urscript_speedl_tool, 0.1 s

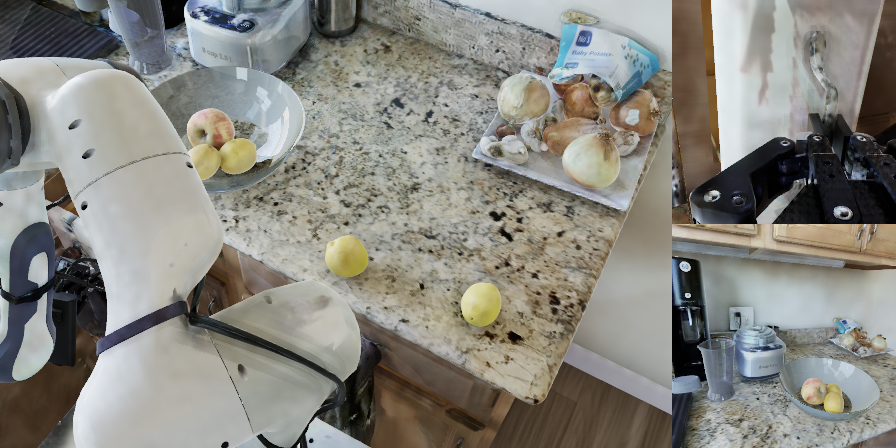R -429 971 657, 42 45 79, -20 89 -40, 12. Camera 846, 0 78 62, 100 0 0

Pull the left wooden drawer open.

speedl(in_tool([-0.005, 0.057, -0.121, 0.00, 0.00, 0.00]), a=5)
rq_move(255)
